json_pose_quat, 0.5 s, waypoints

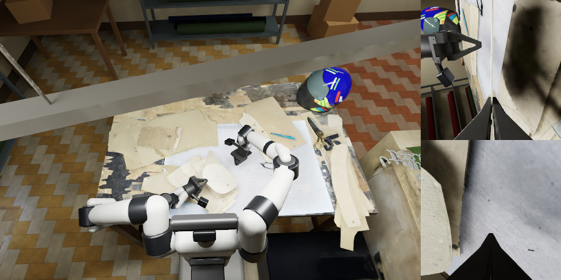R 421 -161 63, -21 26 -94, 61 -72 -33, 0. L 309 4 109, 55 -73 -39, -24 31 -92, 1. Camera -160 -24 1204, 54 0 -84, -4 -100 -2
{"right": {"position": [0.421, -0.161, 0.063], "rotation": [0.159, -0.926, -0.337, 0.058], "gripper": 0.000}, "left": {"position": [0.309, 0.004, 0.109], "rotation": [0.172, -0.267, 0.791, -0.522], "gripper": 0.001}}

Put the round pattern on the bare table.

{"left": {"position": [0.309, 0.006, 0.120], "rotation": [0.174, -0.263, 0.788, -0.529], "gripper": 0.000}}
